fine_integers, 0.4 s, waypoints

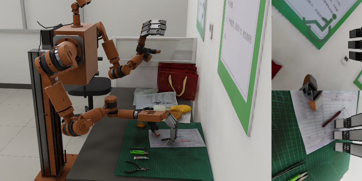R 494 -179 16, -2 -1 -100, -49 87 0, 66, tips -133 -48 135, -168 -121 128, -145 -151 129, -120 -176 116. L 460 401 409, 93 2 -38, 38 -2 92, 121, tips -131 38 143, -217 178 106, -191 209 105, -162 233 93. Camera 517 -1776 866, -10 93 -34, 99 10 0
49433,-17945,1557,7903,-30141,33,6567,-13279,-4808,13528,-16763,-12103,12819,-14531,-15135,12892,-12037,-17626,11602,46039,40060,40947,15055,14882,10308,12100,-13097,3829,14313,-21699,17841,10637,-19124,20860,10482,-16200,23338,9280

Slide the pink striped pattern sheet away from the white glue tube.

49572,-18153,1447,8598,-29899,21,6446,-13333,-4790,13527,-16769,-12110,12827,-14544,-15143,12886,-12052,-17637,11593,46089,40342,40999,15070,14884,10341,12100,-13154,3773,14327,-21613,17778,10719,-19057,20809,10551,-16162,23307,9323
